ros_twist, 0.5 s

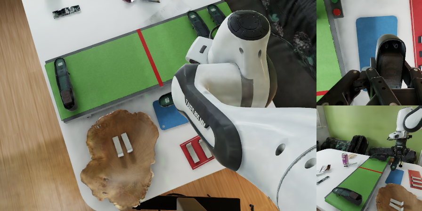R 530 25 157, -1 -3 -100, -96 -28 2, 40. Camera 298 178 854, 24 0 -97, 5 -100 1

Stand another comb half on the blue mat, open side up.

twist: {linear: {x: 0.000, y: -0.002, z: -0.131}, angular: {x: 0.00, y: 0.01, z: 0.01}}
gripper: {position: 0.001}
